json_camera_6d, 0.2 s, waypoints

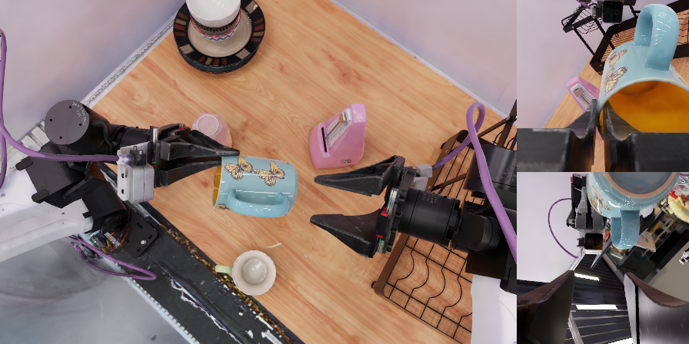R 83 34 425, -85 -25 46, -8 93 36, 46. L -42 -22 493, 97 17 -15, -12 95 30, 5. Camera 763, 0 -25 -97
{"right": {"position": [0.083, 0.034, 0.425], "rotation": [0.514, -0.273, 0.813, -0.077, 0.929, 0.361], "gripper": 0.046}, "left": {"position": [-0.042, -0.022, 0.493], "rotation": [-0.189, 0.271, -0.944, -0.123, 0.947, 0.296], "gripper": 0.005}}

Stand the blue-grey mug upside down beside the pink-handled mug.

{"right": {"position": [0.077, 0.035, 0.425], "rotation": [0.508, -0.275, 0.816, -0.071, 0.931, 0.358], "gripper": 0.047}, "left": {"position": [-0.043, -0.031, 0.466], "rotation": [-0.276, 0.326, -0.904, -0.073, 0.931, 0.358], "gripper": 0.000}}
